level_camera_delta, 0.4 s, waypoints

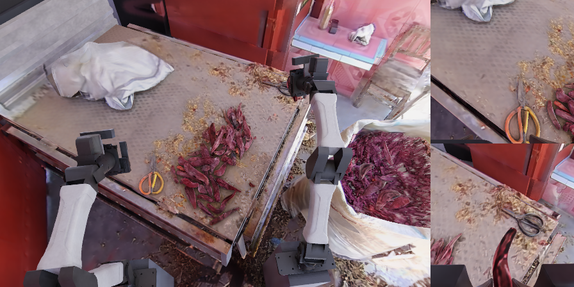R 302 738 765, -17 55 82, 98 -1 22, 23. L -357 756 429, -7 69 72, 99 -2 11, 73. Camera 971, -2 82 57, 100 3 0

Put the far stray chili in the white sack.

R659446432502546500498 L500500500500500500500
